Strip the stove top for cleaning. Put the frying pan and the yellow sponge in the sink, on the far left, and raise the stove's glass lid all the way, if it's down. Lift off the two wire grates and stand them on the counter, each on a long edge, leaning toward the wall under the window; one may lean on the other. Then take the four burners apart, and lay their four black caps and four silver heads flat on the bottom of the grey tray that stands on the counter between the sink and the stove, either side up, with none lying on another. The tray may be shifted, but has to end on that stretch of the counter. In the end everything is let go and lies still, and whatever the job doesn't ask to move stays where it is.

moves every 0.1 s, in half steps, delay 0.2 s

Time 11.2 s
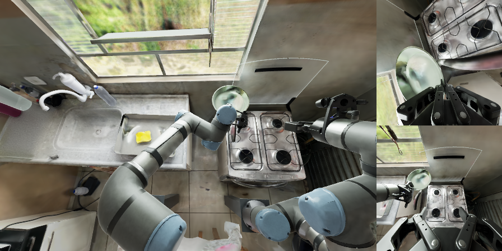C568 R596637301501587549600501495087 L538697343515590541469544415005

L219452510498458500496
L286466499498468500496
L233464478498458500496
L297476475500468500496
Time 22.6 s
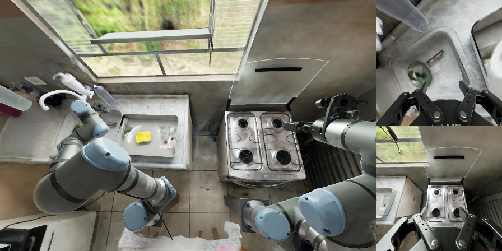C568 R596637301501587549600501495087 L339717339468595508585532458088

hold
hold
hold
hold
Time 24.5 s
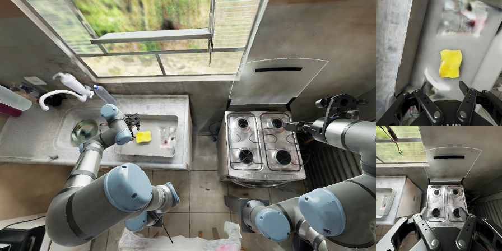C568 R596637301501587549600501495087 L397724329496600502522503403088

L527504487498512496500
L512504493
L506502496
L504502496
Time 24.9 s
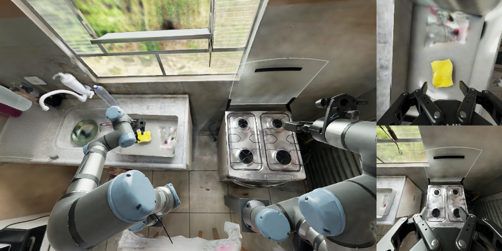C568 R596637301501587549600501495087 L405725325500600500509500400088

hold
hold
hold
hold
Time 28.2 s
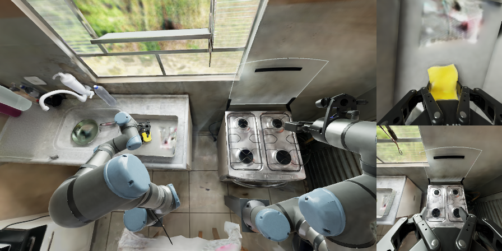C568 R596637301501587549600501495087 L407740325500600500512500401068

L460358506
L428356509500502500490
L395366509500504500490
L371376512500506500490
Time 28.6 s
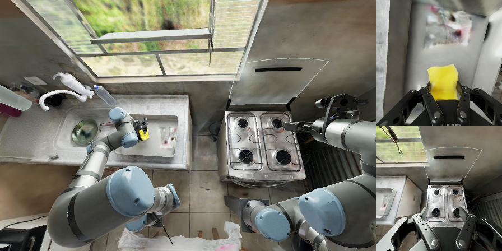C568 R596637301501587549600501495087 L406727326501600500511499401068

L357384512500506502490
L385414509
L381416509502506502490
L379416511
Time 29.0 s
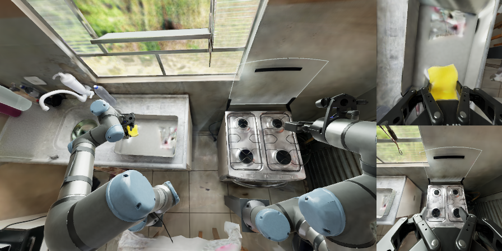C568 R596637301501587549600501495087 L392713327501600499509499400068

L367410512502506500490
L373416512
L383422511500506500490
L416444506
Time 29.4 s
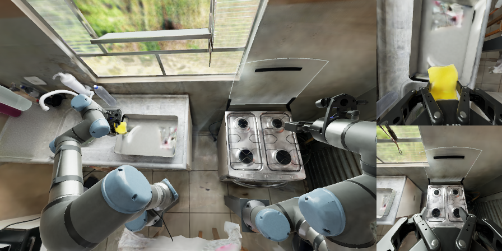C568 R596637301501587549600501495087 L378703328500600500507500400068

L446462504
L470478501
L484488499
L492494500
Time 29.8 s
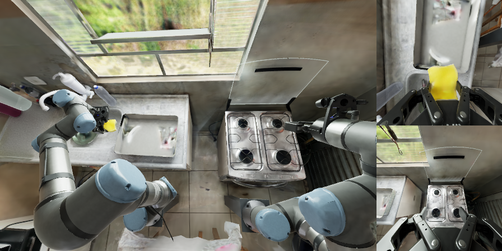C568 R596637301501587549600501495087 L367695330500600500505500400068

L494496500
L496498500
hold
hold
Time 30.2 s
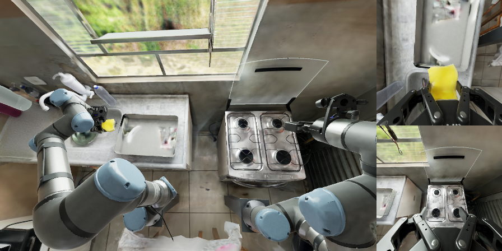C568 R596637301501587549600501495087 L365694330500600500505500400068

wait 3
L482520507
L435574521500504500490
L370648534500508500490
L314726538500512500490
L339698529500510500490
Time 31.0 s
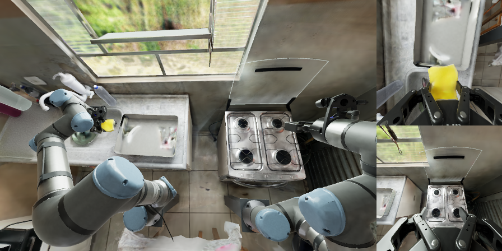C568 R596637301501587549600501495087 L362698330500600500504500400068

L327734516500510500490
L378674507500508500490
L378688495500508500490
L400662490500508500490
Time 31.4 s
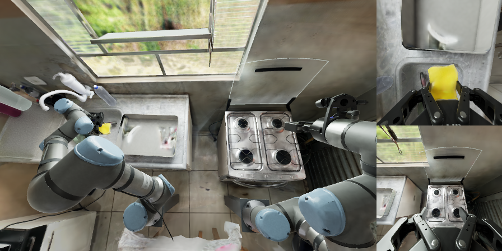C568 R596637301501587549600501495087 L342722334500600500500500400068

L426620491
L452578492
L474542495
L488520497
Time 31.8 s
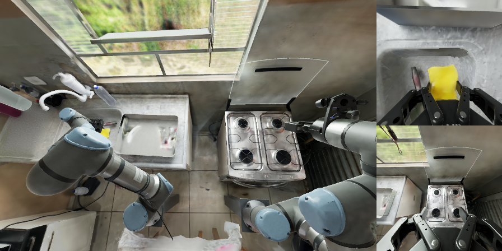C568 R596637301501587549600501495087 L330742334500600499497499400068

L494510500
L496504500
hold
hold
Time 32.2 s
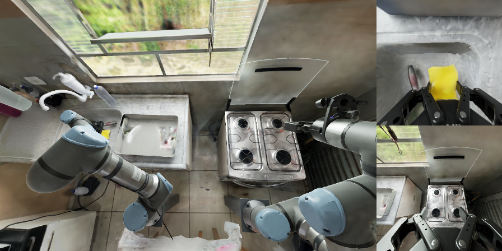C568 R596637301501587549600501495087 L328745333500600499496499400068

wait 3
L502510500
L502522500
L502530500
L502540500
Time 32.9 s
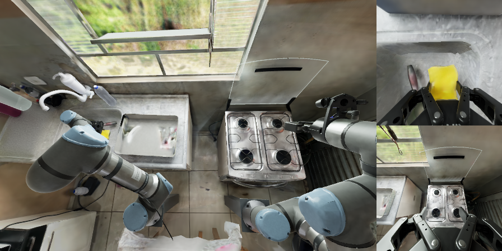C568 R596637301501587549600501495087 L327746333500600500496500400068

L502546500
L502546500
L504548500
L504548498
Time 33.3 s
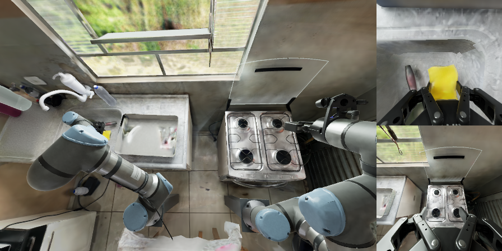C568 R596637301501587549600501495087 L327750333500600500496500400068

L504546498
L504548498
L502548500
L502546500
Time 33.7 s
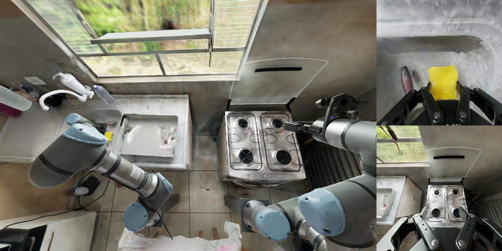C568 R596637301501587549600501495087 L327755333500600500496500400068

L502548500
L504548500
L504544498
L504534498500500500514
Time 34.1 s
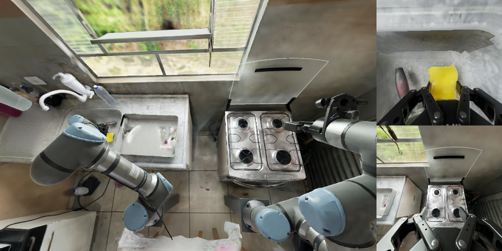C568 R596637301501587549600501495087 L327761333500600500496500400068

L504522498500500500514
L504514498500500500514
L502508500500500498514
L502504500500500498514
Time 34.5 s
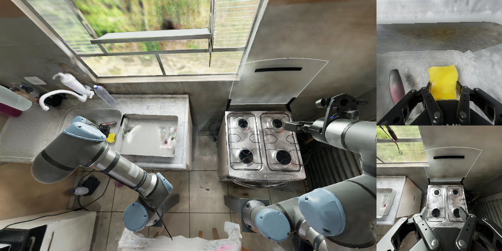C568 R596637301501587549600501495087 L327765333500600500496500400068

hold
hold
hold
hold
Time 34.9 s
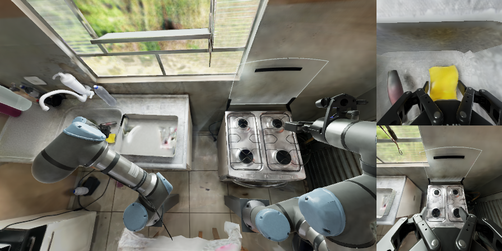C568 R596637301501587549600501495087 L328766333500600500496500400081

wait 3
L500472500
L500444500
L500398500
L500360500
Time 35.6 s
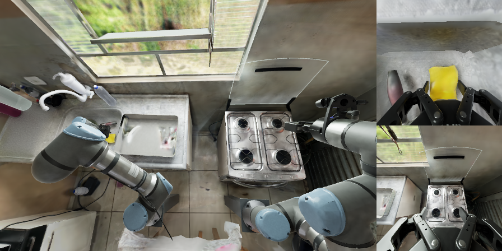C568 R596637301501587549600501495087 L328765333501600500496500400081

L496334494500498502500
L495316488
L494356490500496502507
L486364461500488502507
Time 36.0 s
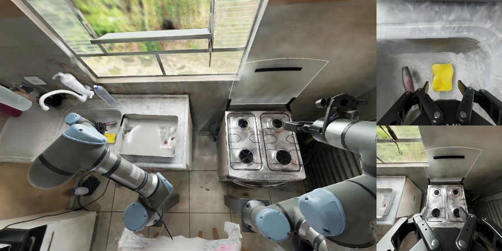C568 R596637301501587549600501495087 L328751333501600500496500400081

L475372435500482500507
L462374404500474500507
L451376380500468500500
L462406400500474500500
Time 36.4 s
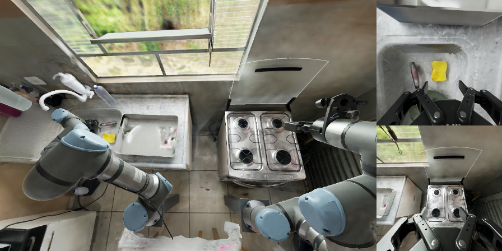C568 R596637301501587549600501495087 L326733329500600500500500400086

L461410392500472500500
L457410386500470500500
L452402372500468500500
L448394362500464500500
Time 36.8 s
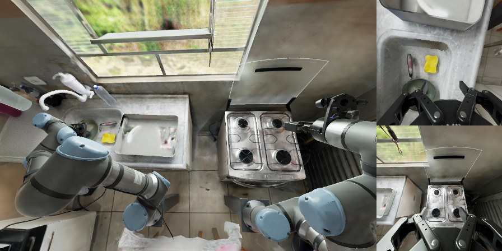C568 R596637301501587549600501495087 L320720316501600500512499401088

L459418390500472500500
L459416388500470500500
L455412384500470502500
L450402372500466502500
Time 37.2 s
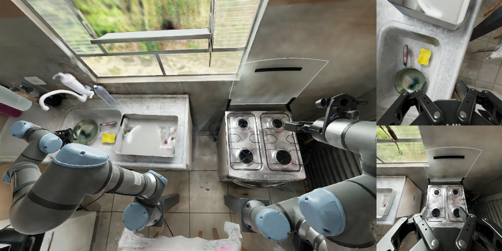C568 R596637301501587549600501495087 L314709301501600499525499403088

L446394361500464502500
L457416390500472502500
L457412388500472500500
L455410384500470500500
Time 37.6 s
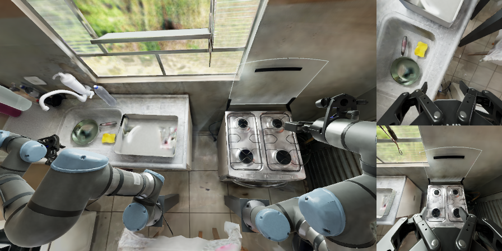C568 R596637301501587549600501495087 L309698287501600500538499407088

L450402372500466500500
L446394361500464500500
L459416392500472502500
L464426404500476502500
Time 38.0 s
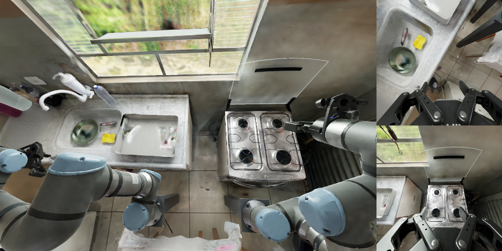C568 R596637301501587549600501495087 L303688272501600500549499413088

L468434414500478502500
L477450439500484500500
L484466457500488500500
L491480476500494500500
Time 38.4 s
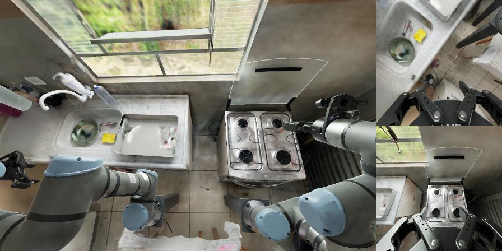C568 R596637301501587549600501495087 L298678260500600500558500419088

L497488488
L498494494
L500496498
hold
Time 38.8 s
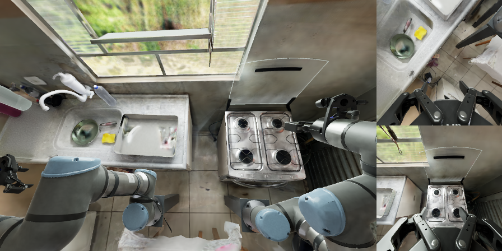C568 R596637301501587549600501495087 L296675256501600500561499421088

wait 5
R500502502
R498508506498496498500
R495518514496490496500
R493532526492484494500
R492546536490476492500
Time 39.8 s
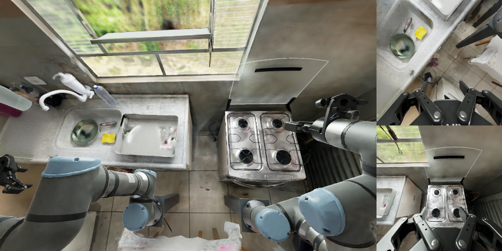C568 R596637301501587549600501496087 L296675256500600500562500421088

R492560546486470489500
R492576554485462487500
R491590560483456487500
R493604566481450485500
